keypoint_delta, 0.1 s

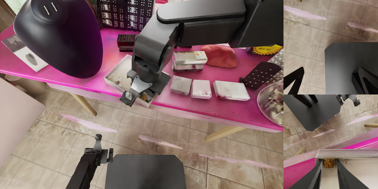R 12 349 196, -7 99 -11, -83 0 55, 27. L -224 780 67, 0 96 27, 100 0 -1, 99. Base. Camera 381, 0 87 50, 100 0 0

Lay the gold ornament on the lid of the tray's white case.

R500500500494500503503500498 L500500500500500500500500500 B500500500
